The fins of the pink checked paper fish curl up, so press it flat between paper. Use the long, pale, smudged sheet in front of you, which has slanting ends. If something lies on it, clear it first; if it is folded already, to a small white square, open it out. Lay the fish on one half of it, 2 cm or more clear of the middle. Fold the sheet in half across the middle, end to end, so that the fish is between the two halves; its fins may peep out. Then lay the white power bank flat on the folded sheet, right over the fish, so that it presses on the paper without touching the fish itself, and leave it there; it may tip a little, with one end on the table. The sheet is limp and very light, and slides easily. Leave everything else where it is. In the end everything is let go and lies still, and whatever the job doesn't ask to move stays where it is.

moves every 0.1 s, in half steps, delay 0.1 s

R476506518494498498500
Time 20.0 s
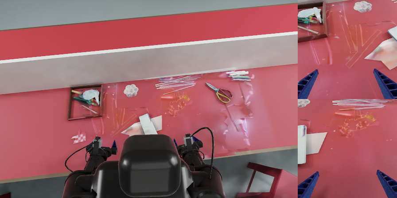C568 R546779303485561578598498520104e566714190 L433778300507559580600501491104e425713182

R455512537486496496500
R439504553486494498500
R459500537492496498500
R459500537492496498500e505548560
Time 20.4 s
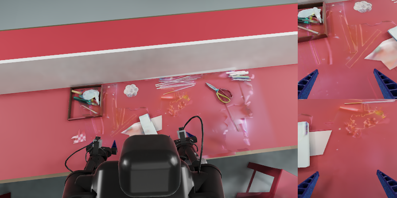C568 R538782310485568571597498523104e562725199 L433778300507559580600501491104e425713182

R451510539486494496500e509558584
R439508551488492496500
R458506535492496498500
R456508527490496498500e507532576
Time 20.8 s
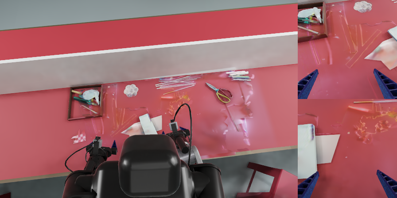C568 R528783318484575565597498526104e560735215 L433778300507559580600501491104e425713182

R446516527484494496500e505534600
R432512535484492494500
R452508523490496496500
R450512513486494498500e495512576
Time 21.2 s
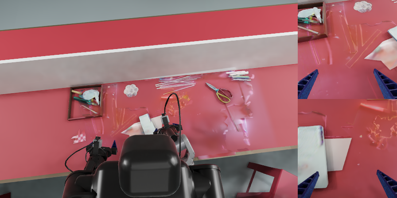C568 R518786323485581556596498529104e557741232 L433778300507559580600501491104e425713182

R442520505480494494500e493508596
R434514513482490492500
R450512507486494496500
R460510503488496496500
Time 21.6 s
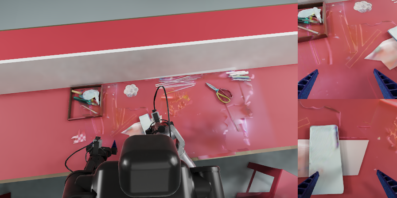C568 R507789324485588545594499533104e554742247 L433778300507559580600501491104e425713182

R464512499488496496500e501492562
R464510501490496498500e511490564
R478508502494496494500
R476506498494496498500
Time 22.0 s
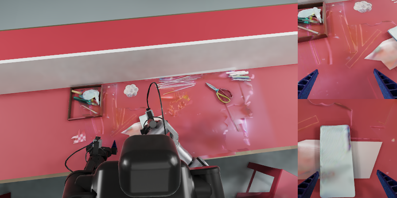C568 R500791323487592538593499535104e552741257 L433778300507559580600501491104e425713182

R482506498494498498500e507490538
R488506500e517488544
R492504504498496496500
R488504500496496498500
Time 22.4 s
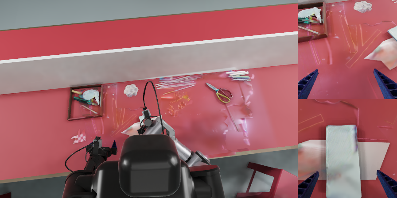C568 R497792323487593534593500537104e552739263 L433778300507559580600501491104e425713182

R488502498
R488502498496500500500e515486538
R492504500e523482546
R502500508
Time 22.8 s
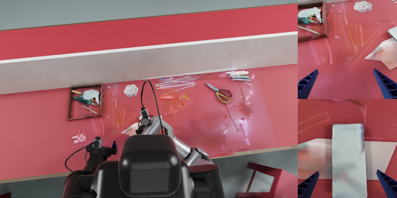C568 R495793323487594532593501537104e553738267 L433778300507559580600501491104e425713182

hold
hold
hold
R500516504
R498530506
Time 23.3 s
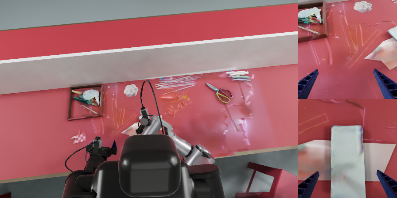C568 R494794323486594532593501537104e554736269 L433778300507559580600501491104e425713182

R500532506
R500526504498502498500e510490520
R500518502e514486526
R502512504
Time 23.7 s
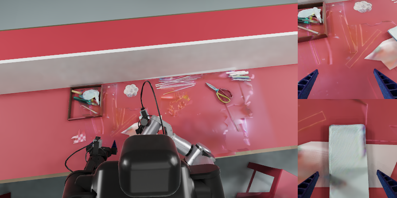C568 R494799324488594532593500536104e555736271 L433778300507559580600501491104e425713182

R500512500
R500512500
R500514500
R500514498e512492512
